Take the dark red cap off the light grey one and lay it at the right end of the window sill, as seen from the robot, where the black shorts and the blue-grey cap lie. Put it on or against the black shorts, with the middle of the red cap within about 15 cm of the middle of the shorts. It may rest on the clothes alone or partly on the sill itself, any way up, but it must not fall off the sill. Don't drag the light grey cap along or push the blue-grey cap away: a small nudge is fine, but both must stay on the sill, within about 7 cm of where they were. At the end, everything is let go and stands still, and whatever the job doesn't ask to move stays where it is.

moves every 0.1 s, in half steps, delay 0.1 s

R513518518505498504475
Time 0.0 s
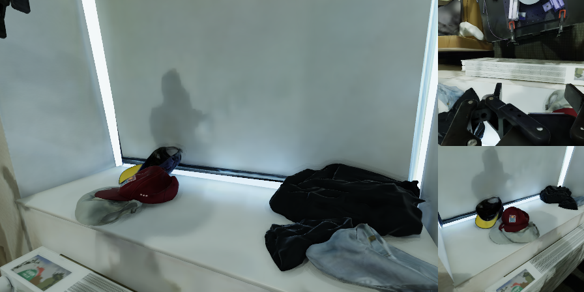C511 R418469351514596474413525543088e382412253

R523536535507496509475
R541564561513492516477
R552584578517490524487
R563602593519488529500
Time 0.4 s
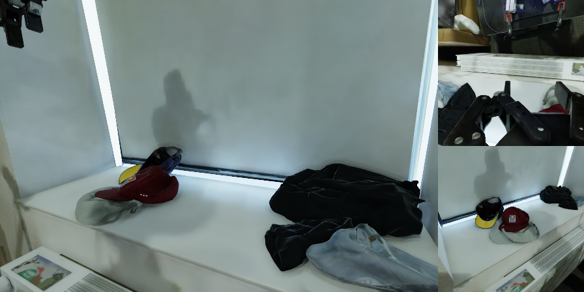C511 R422476358511597480411518542063e384411256

R569610599520488531500
R571612604520486531500
R573612607523486530500
R572610609523486530500
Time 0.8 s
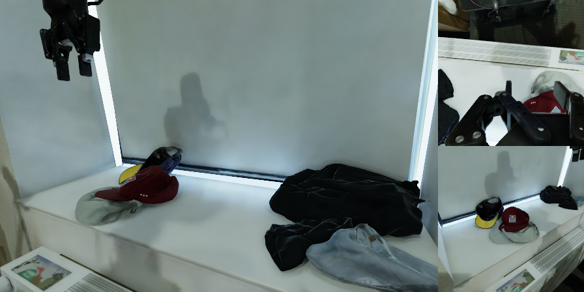C511 R432492372497600492407500538063e390410267

R573608611523486530500
R575606612523486530500
R577602617523486528500
R580602621523486528500
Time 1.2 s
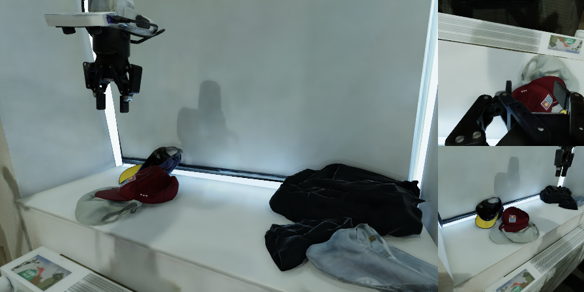C511 R442509387482598503407482531063e398412283

R583604624523486528500
R582606628525484529500
R581608630526484527500
R577612630526484527500
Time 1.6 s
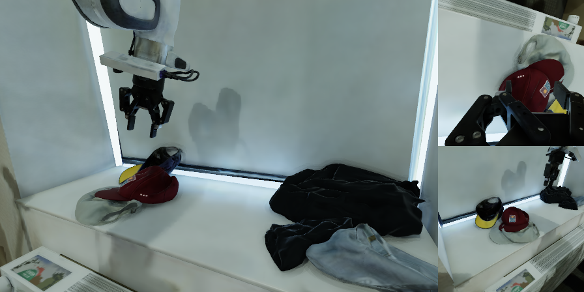C511 R451525402467594513409465522063e409419301

R572614630526484527500
R559610625524484526500
R549604619522486526500
R536590608516488521500
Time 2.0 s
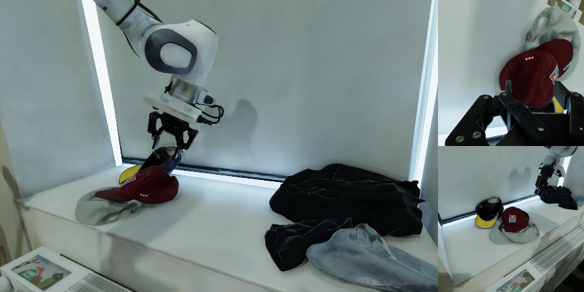C511 R460543417456587521412453512063e420433318

R529578599510492514500
R521560585507494509500
R514548574506496507500
R510526553504496506500
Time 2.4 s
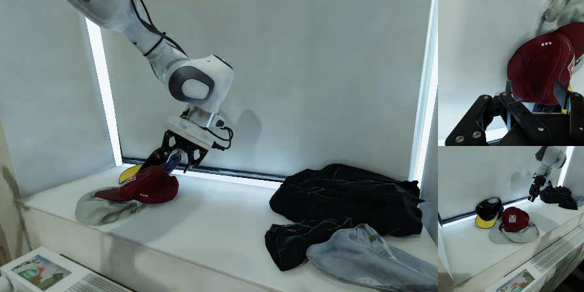C511 R463555428452585523414450508063e427446327

R509508533502498505500
R507496520
R504488512
R502488507
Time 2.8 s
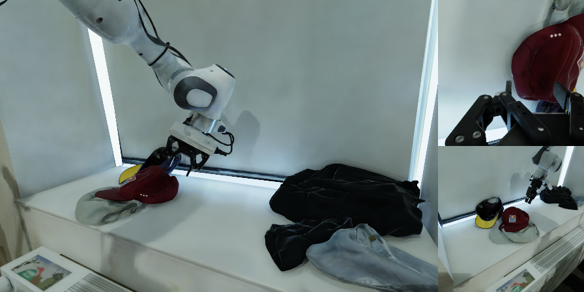C511 R464557432452585523414450507063e429451329

R500490504
R500494504
R501498503
hold
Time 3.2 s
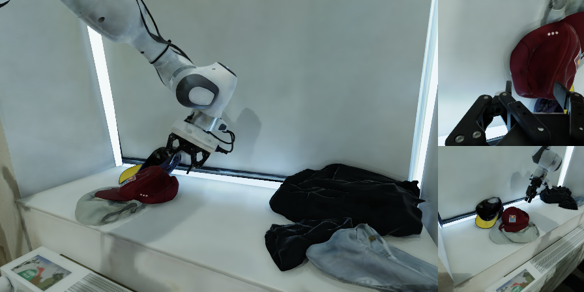C511 R464556432451584523415448507063e430452329

hold
hold
hold
hold
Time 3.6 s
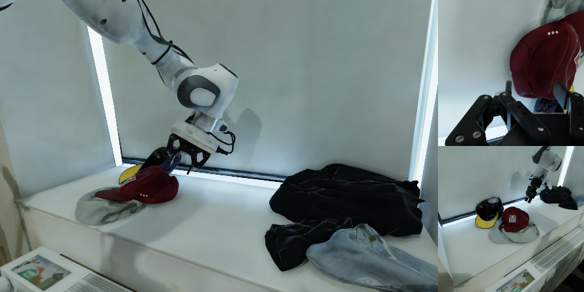C511 R464556433450584523415447507063e430453330

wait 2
R502526518
R504554536498502499500
R490578543
R478596545497504501500
R472594539
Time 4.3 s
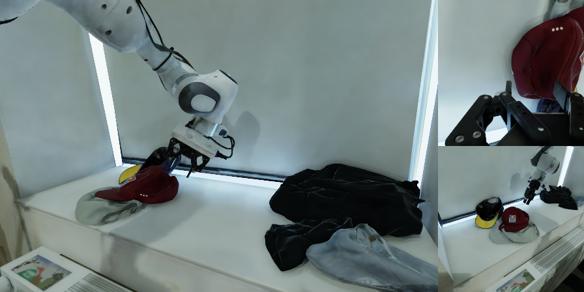C511 R462563436449583523416446508063e431458332

R471584536
R478564530
R484546526500502494500
R492526521500500494500
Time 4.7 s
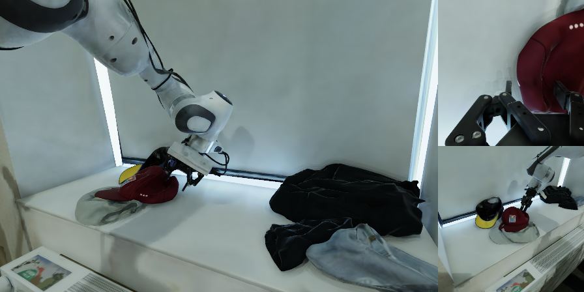C511 R458574439448582522417445509063e431465335

R501514515502500494500
R504508512502500494500
R507506509502502494500
R506506507
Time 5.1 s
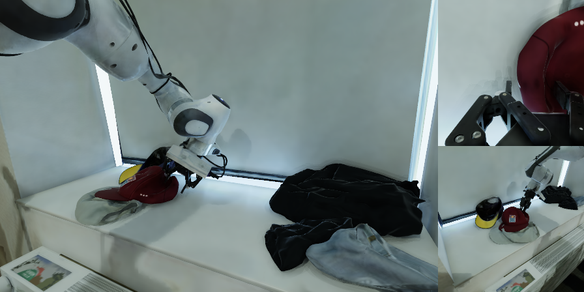C511 R457575440448583522417445509063e431467336

R504508506
R502508505
R499506502
R497504501
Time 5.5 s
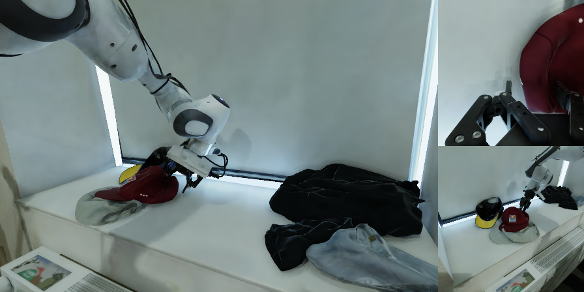C511 R458576441450583523416447509063e431467336

hold
hold
R501500496
R502500494
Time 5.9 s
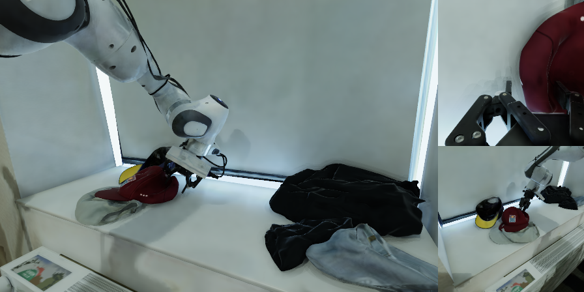C511 R457576442450583524416447509063e431467337

R502500494
R502500494
R500498496
R497498497
R497498497
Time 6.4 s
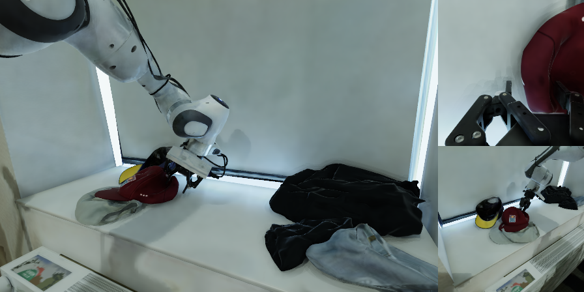C511 R457577441450584523416447509063e431467337

R497498497
R497498497
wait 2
R501496498
R501496498
R501496498500500500460
R498496499500500500460
R498496499500498500460
R500502496498498499460
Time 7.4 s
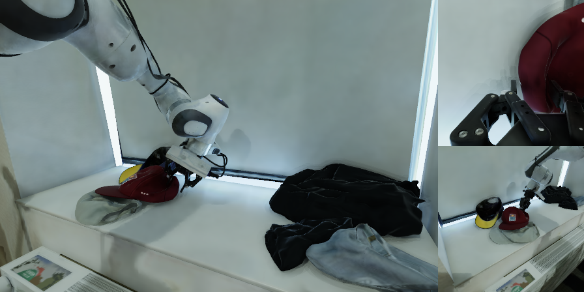C511 R457575442450583524416447509041e430467336

R500510494498498499460
R502516494498500499467
R502516494498500499468
R502516494498500499469
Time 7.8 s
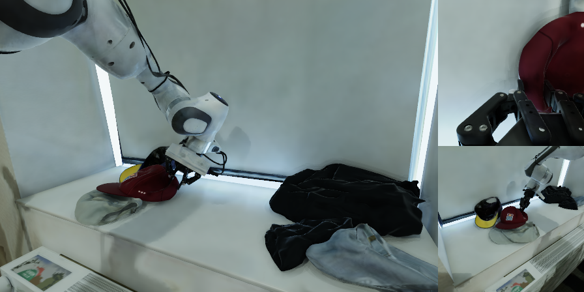C511 R457574442450583524416447509032e430465336

R502516494498500499469
R502516494
R502516494
R502516494
R502516494
R502516494
R502516494
R502516494
R502516494
R502516494
R502516494
R502516494
R502516494
R502516494
R502516494
R502516494
R502516494
R502516494
R504494489
R509472482
R513436471
R519400462
R522356455
R519320450
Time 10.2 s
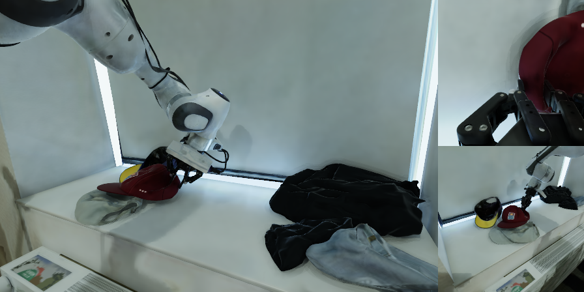C511 R460569438451584523415448510031e430460334

R531308437
R541310421
R555344412502516501490
R565378409504534500490
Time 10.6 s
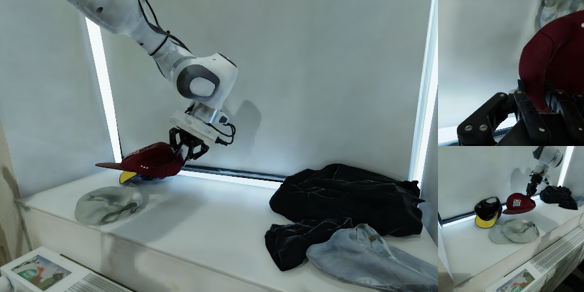C511 R468545430452584524415449510031e429446326

R570418407507548498490
R572440412511558498490
R573458415514560497490
R575466417514562497490
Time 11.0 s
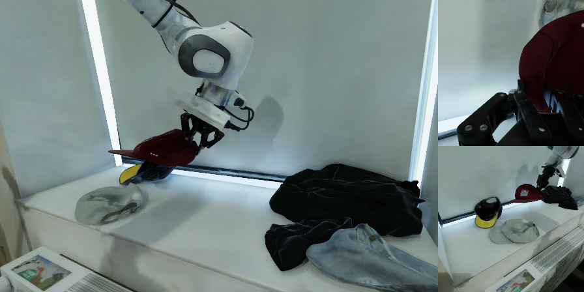C511 R482538416462585538419450530031e427435315

R576468418514562497490
R579468421515562495490
R582464424515562495490
R584464425517562496490
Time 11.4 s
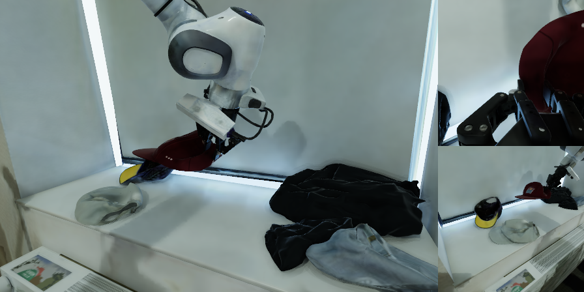C511 R497539402479583551430451551031e425428308

R585462428517562496490
R587462428517562496490
R591462430515560493490
R593462431515560493490
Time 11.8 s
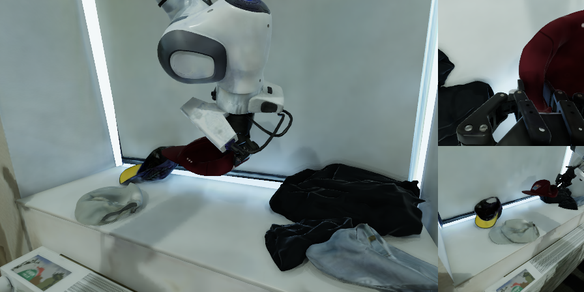C511 R511539389500581559448450569031e425425303

R594462433517558494490
R596464434518558492490
R598468435518556492490
R600472435516556491490
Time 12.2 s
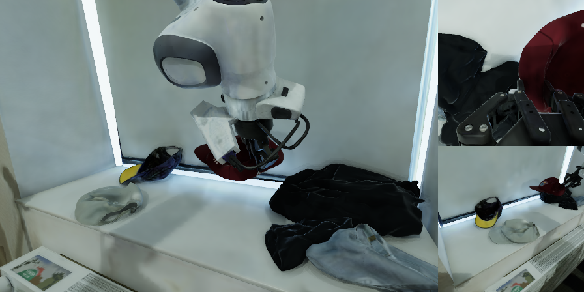C511 R525539376521577560470447579031e425424300

R602488441516556491490
R604504446515556489490
R601534459515556489490
R602558473515556489490
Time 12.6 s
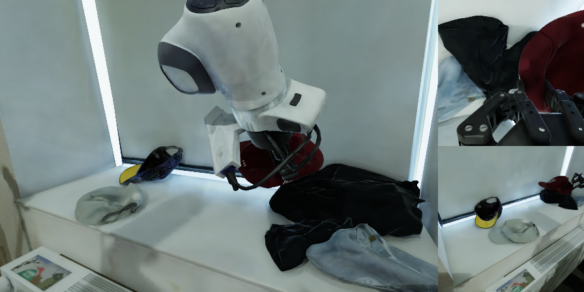C511 R536541362541573554494443582031e428426301

R593574493512538492490
R587584503507520492490
R578576515503508493490
R567564526505502491490
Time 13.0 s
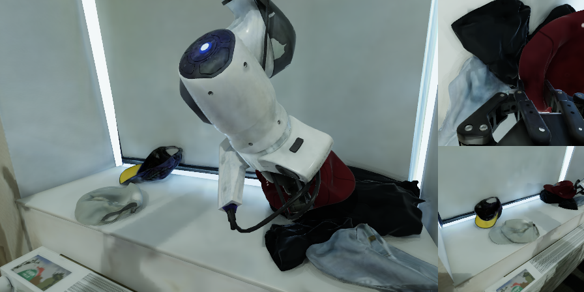C511 R543556356551572547507442581031e435433306

R558542533507498492490
R550524538507498492490
R543502538507498492490
R537488538507498492490
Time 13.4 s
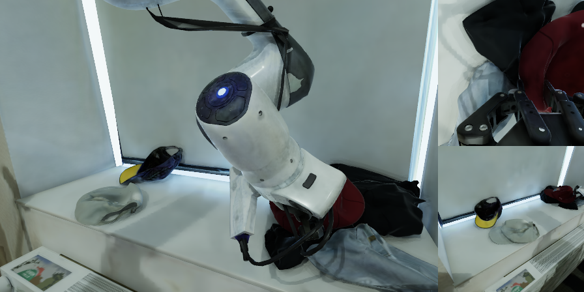C511 R547564355551572547507442581031e439440309

R531484537507498492490
R529482537507498492490
R529482537507498494490
R529482537507498494490
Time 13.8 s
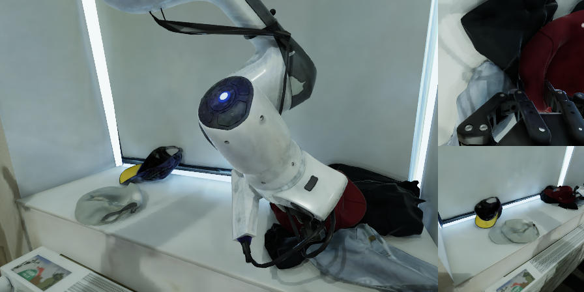C511 R548564356552571547507442581031e440441310

R525484531507498494490
R517490524505498498490
R508496512
hold
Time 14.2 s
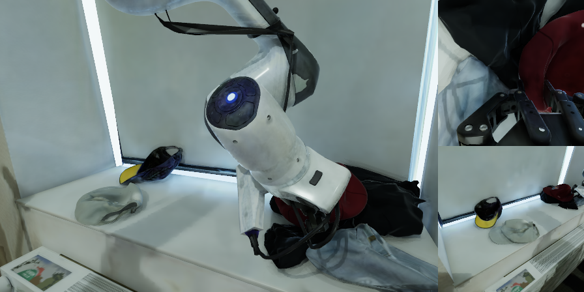C511 R551562360553569550504439580031e441442311

hold
hold
hold
hold
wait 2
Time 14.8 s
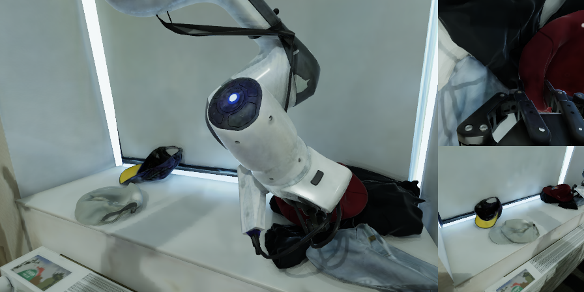C511 R551562360553569550504440580031e441442311

hold
R496498499
R496498499
R496498499
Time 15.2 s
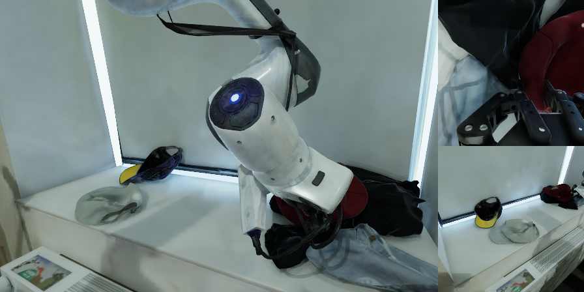C511 R551563360552569550505439579031e441442311

R496498499500500500523
R496498499500500500523
R496498499500500500523
R496498499500500500516
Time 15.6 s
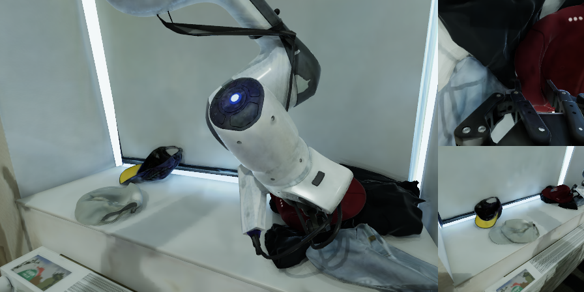C511 R551563360552569550505439579048e441442311

R496498499500500500506
R496498499
R496498499
R496500499
R497500497
R497500497
R497500497
R496500499
R489488489
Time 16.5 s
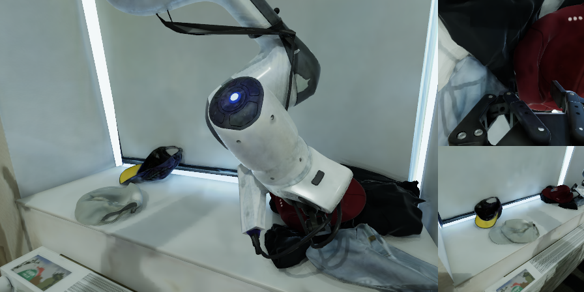C511 R551562360552569550505439579054e441441310

R481476482
R468454471
R460434463
R454406457499500497534
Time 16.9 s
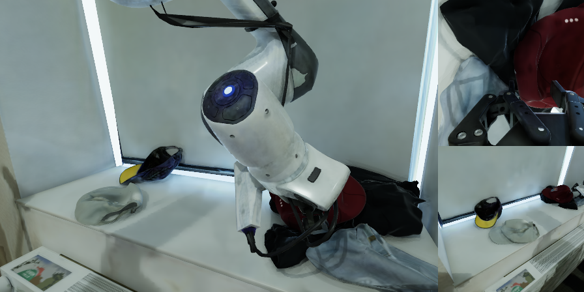C511 R548559358552569550506439579054e438437307

R450386451499500497534
R449370448497500497532
R448360450498500499522
R459398463500500500513
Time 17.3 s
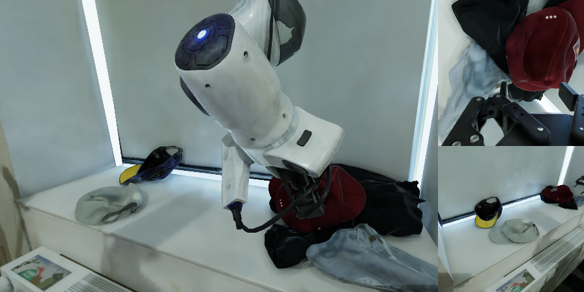C511 R543542351553569550504439579085e430427300

R470438478
R479478488
R490504492
R499512497
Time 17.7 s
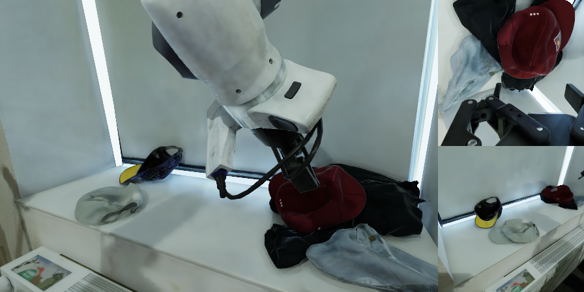C511 R538533349553568551503438578088e423421294

R504508500
R509504499
R509504499
R509502499
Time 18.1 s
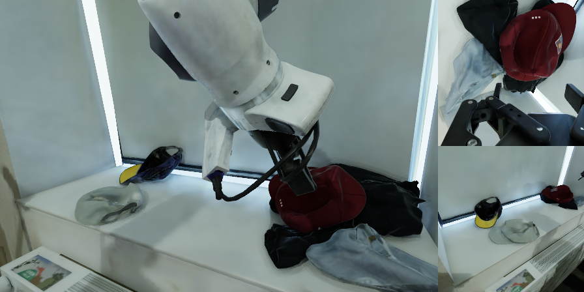C511 R538534349552568551504438579088e423421294

R508502501
R508502501
R509500504
R507500503
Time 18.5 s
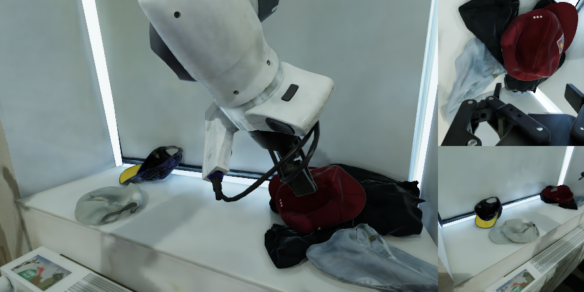C511 R538534348553569550504439579088e423421294

R506500502
hold
hold
hold
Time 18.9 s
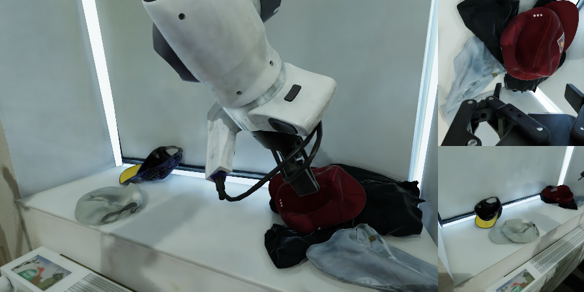C511 R539534349553569550504439579088e424421295

hold
hold
hold
hold
